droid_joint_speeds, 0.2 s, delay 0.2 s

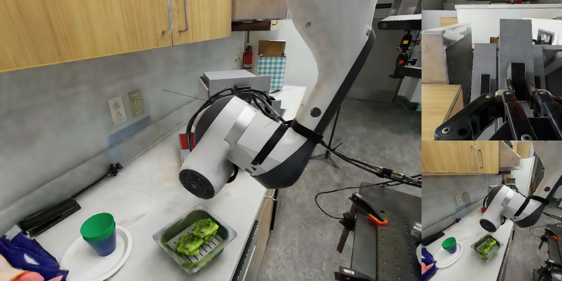R joints 13 24 16 -126 -82 76 60, 516 -33 312, 23 -97 1, -1 -2 -100, 19. Camera 241 512 545, 53 -70 -47, -80 -59 -3

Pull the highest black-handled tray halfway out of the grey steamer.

[0.03, -0.01, 0.03, -0.02, 0.06, -0.04, 0.03, 1.00]
